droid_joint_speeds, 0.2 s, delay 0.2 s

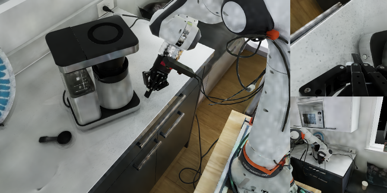R joints -10 14 -17 -133 55 116 -27, 463 -64 214, 13 70 -71, 60 51 61, 0. Camera 96 567 1057, 33 -56 -76, -86 -51 0

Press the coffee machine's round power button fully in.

[0.02, 0.01, 0.03, 0.01, 0.04, 0.02, 0.01, 0.99]
